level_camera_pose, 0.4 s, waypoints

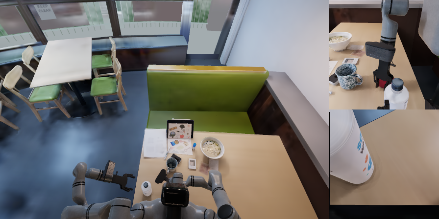R 38 1261 300, -20 97 13, 56 0 83, 33. L -185 1062 268, 82 57 -5, -6 0 -100, 66. Camera 1288, 2 76 65, 100 -2 0
R509815325480597513556500583033 L454765317582557495494500400066

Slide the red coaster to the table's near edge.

R509817325480597513555500583034 L454765317582557496495500400066
